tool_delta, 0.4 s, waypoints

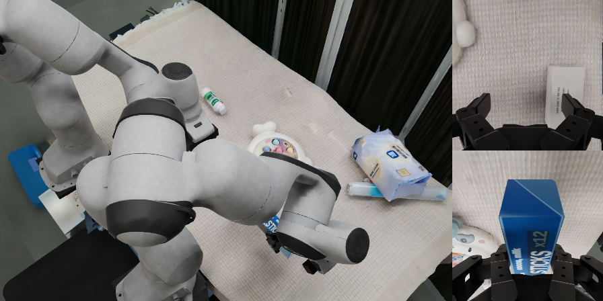R 136 1072 443, -37 82 44, -76 0 -64, 43. L -92 1069 673, 8 99 -11, -80 0 -60, 85. Camera 1197, 0 84 54, 100 0 0

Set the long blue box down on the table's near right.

R543505521500500500500 L467543519499501501501
